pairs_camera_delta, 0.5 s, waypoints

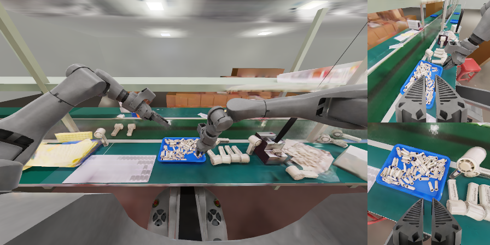R 102 200 656, -11 65 75, 95 -15 27, 25. L -100 5 595, 66 48 58, 38 46 -80, 30. Base. Camera 601, 0 -87 -50

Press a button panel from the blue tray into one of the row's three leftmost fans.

R: position x=+8 y=+4 z=+36 rotation rx=+1.6 ry=+0.1 rz=+0.8 grip=+1 | L: position x=+0 y=+0 z=+0 rotation rx=+0.1 ry=-0.1 rz=+0.0 | base forward=+0 left=+0 turn_left=+0.0
